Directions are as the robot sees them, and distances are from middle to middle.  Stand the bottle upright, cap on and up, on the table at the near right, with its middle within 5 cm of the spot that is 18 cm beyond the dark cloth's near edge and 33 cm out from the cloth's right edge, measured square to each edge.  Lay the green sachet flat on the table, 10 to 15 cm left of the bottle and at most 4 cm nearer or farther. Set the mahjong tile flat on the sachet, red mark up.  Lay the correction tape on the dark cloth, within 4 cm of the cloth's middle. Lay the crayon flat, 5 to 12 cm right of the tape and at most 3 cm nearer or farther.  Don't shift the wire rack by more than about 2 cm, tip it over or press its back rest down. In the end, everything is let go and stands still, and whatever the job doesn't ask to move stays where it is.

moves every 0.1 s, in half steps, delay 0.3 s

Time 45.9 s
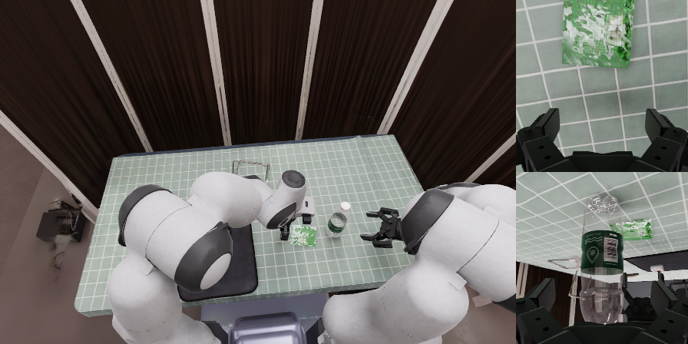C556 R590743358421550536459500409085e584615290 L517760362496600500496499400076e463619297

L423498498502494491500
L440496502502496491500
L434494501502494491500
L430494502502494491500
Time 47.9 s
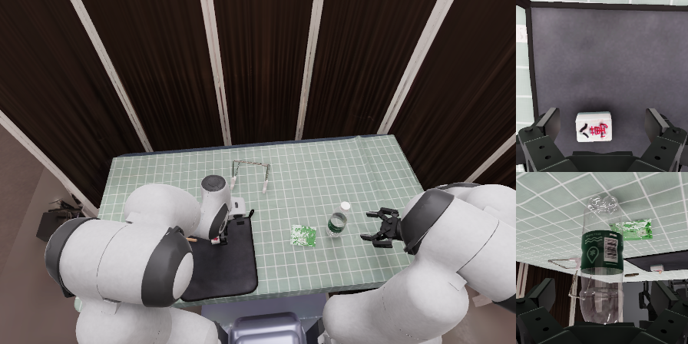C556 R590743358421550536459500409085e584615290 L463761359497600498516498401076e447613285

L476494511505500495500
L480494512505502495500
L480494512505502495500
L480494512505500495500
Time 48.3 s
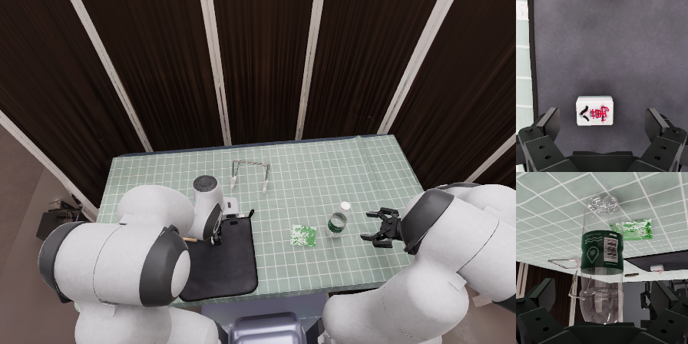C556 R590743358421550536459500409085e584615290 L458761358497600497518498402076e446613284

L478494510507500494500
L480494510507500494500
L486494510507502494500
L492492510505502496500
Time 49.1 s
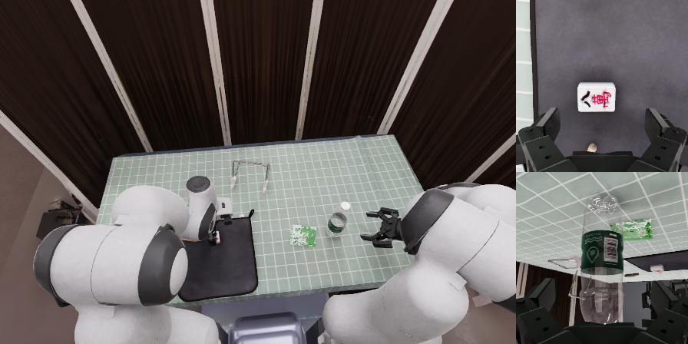C556 R590743358421550536459500409085e584615290 L454761358498600498519498402076e445613283

L498496507
hold
hold
hold
hold
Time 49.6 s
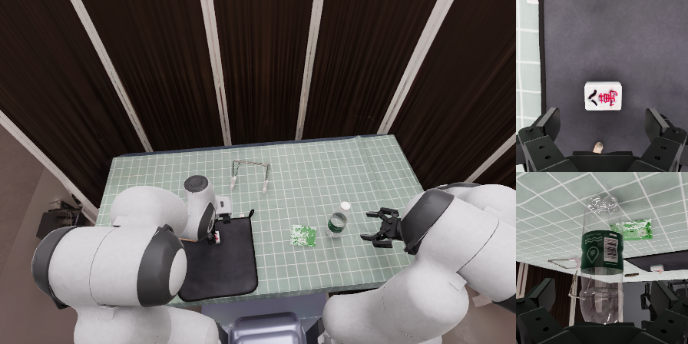C556 R590743358421550536459500409085e584615290 L453760360499600500518500402076e445612283

hold
hold
L504516499
L506534500
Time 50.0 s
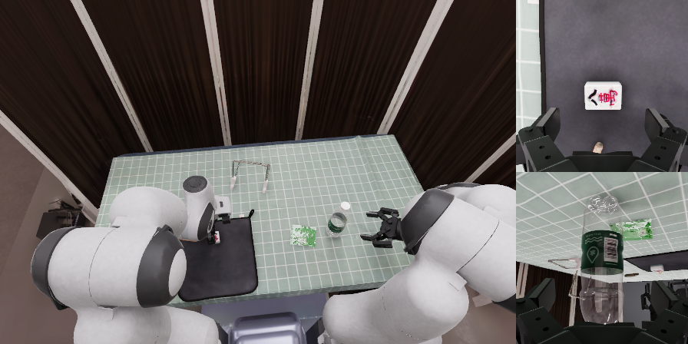C556 R590743358421550536459500409085e584615290 L453760360499600500519500402076e445612283

L506548498
L506558500
L507562502
L507560504
L508550506
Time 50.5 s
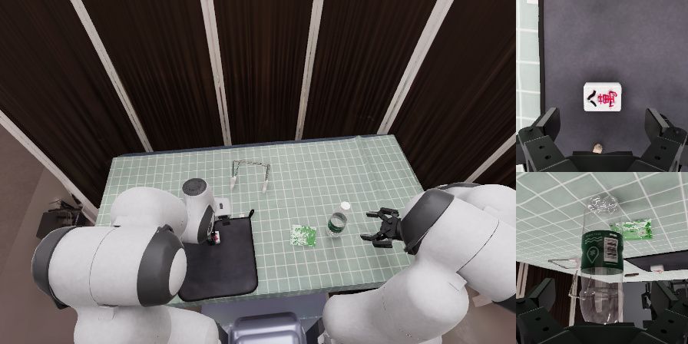C556 R590743358421550536459500409085e584615290 L453762359500600502519502402076e445613284

L508544508
L507540511
L508540512
L508542512
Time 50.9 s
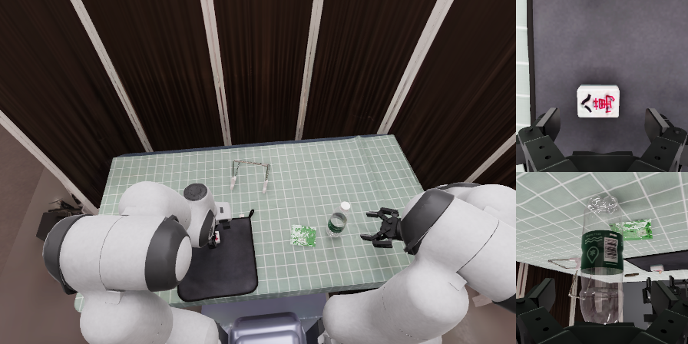C556 R590743358421550536459500409085e584615290 L453767358500600502519502402076e446614289

L509544512
L509540512
L509536512
L510530514
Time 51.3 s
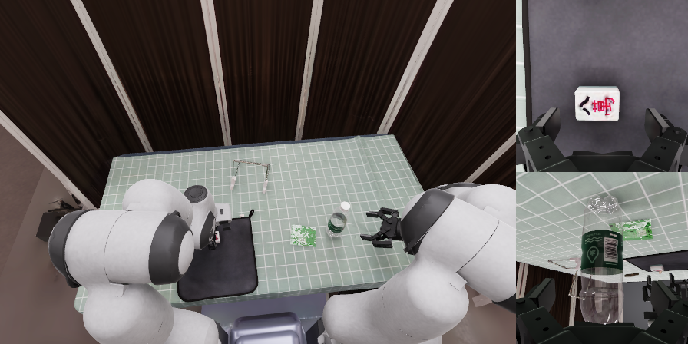C556 R590743358421550536459500409085e584615290 L453769358500600502519502402076e446615292

L511526516
L511524516
L511524516
L509524512
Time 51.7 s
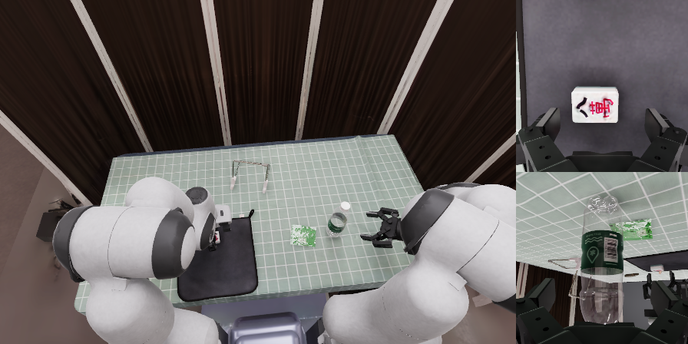C556 R590743358421550536459500409085e584615290 L453770358500600502519502402076e447615294

L508524506
L504520499
L501512496
L499504496
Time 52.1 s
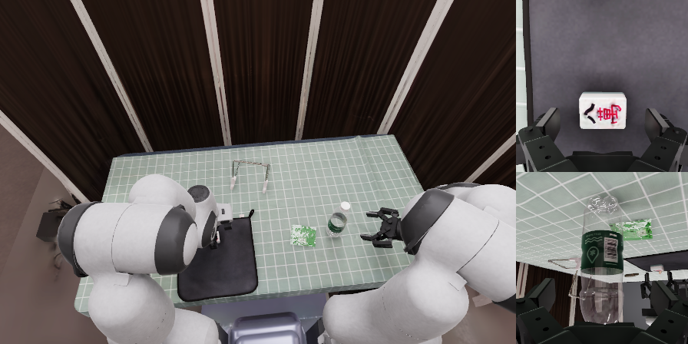C556 R590743358421550536459500409085e584615290 L454772360500600501518501402076e447616296

L499496496
L499490498
L499490498
L499490498
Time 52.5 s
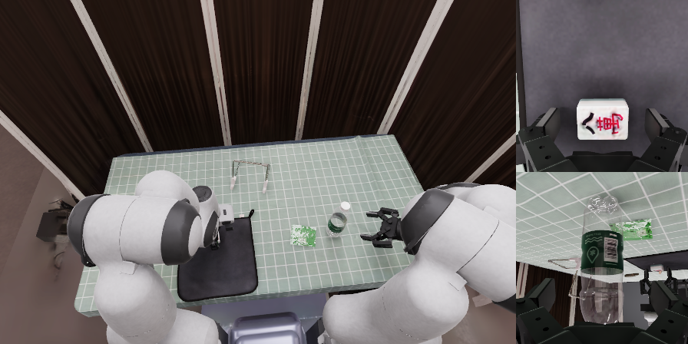C556 R590743358421550536459500409085e584615290 L454775360499600500518500402076e448617300

L499490498
L499490498
L499490498
L499490498
L499492496
L498496494
L498498492
L497500490
L497500490
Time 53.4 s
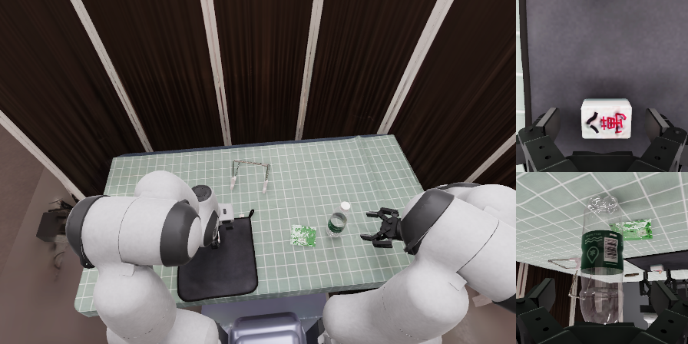C556 R590743358421550536459500409085e584615290 L455773361499600501518501402076e448617299

L498500494
hold
hold
hold
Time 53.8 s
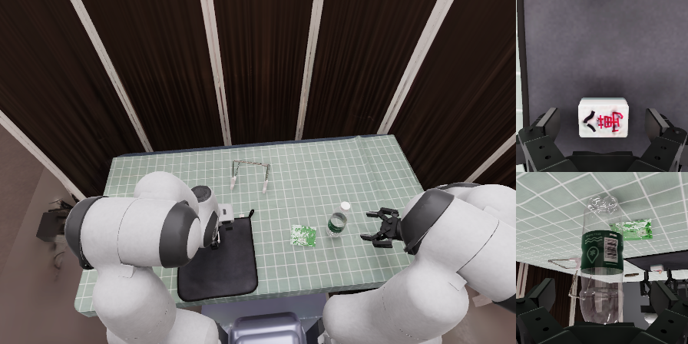C556 R590743358421550536459500409085e584615290 L454774360499600500519501402076e448617298

hold
L498500501500498500460
L498500501500498500460
L498500501500500500460
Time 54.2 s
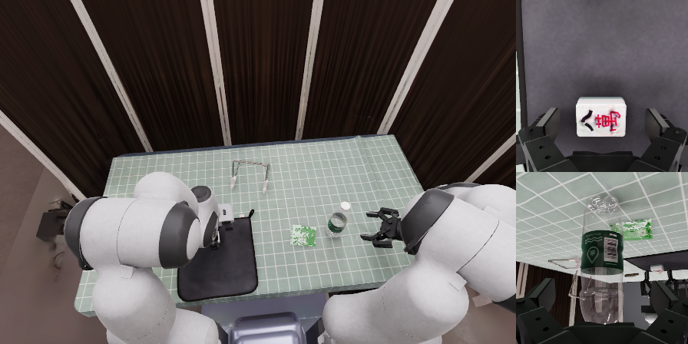C556 R590743358421550536459500409085e584615290 L454773359499600500519500402076e448617298

L498500501500500500460
L498500501500500500460
L498502501500500500460
L498502501500500500460
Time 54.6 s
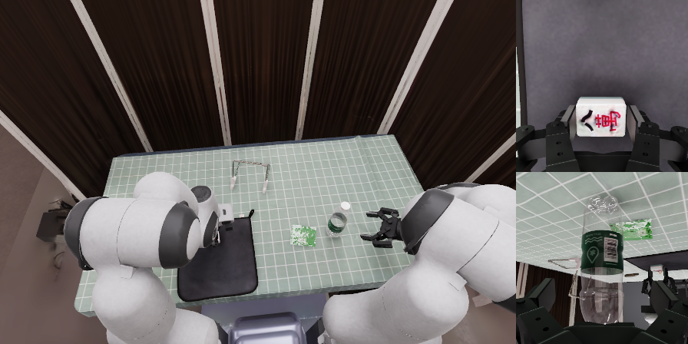C556 R590743358421550536459500409085e584615290 L454773359499600500519500402041e448617298

L498502501500500500460
hold
hold
hold
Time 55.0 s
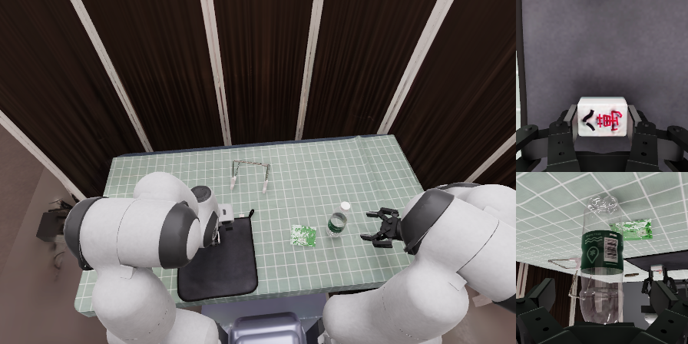C556 R590743358421550536459500409085e584615290 L454773359499600500519500402041e448616297

hold
L501474502
L502448501
L534418503500512500490
L568396506502524499490
L595414507502534499490
L610442507504540501490
L612472507502540501490
